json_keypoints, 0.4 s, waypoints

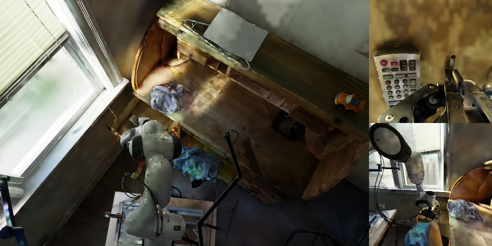R 500 226 38, 4 29 -96, -84 53 13, 5. Camera 88 -115 1666, 32 3 -95, 10 -99 0
{"arm": {"points": [495.6, 190.6, 152.4, 510.2, 219.1, 36.1, 489.5, 232.2, 39.3]}}

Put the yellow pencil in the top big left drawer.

{"arm": {"points": [497.1, 191.1, 150.5, 518.7, 215.2, 33.2, 485.0, 236.5, 38.2]}}
